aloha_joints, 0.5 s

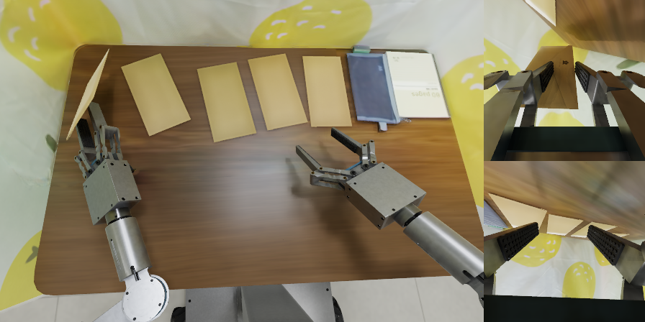R joints 78 -101 -96 -106 16 43 147, 447 -89 64, 77 35 -54, -41 91 0, 84. L joints 86 75 -30 -85 73 80 41, 502 379 98, 90 40 -14, -41 73 -55, 40. Camera 283 108 529, 25 -7 -96, -6 -100 6
[1.496, 1.305, -0.516, -1.483, 1.269, 1.395, 0.722, 0.43, 1.366, -1.755, -1.669, -1.853, 0.277, 0.753, 2.566, 0.90]

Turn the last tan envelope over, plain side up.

[1.491, 1.253, -0.494, -1.510, 1.233, 1.391, 1.009, 0.38, 1.366, -1.755, -1.669, -1.853, 0.277, 0.753, 2.566, 0.91]
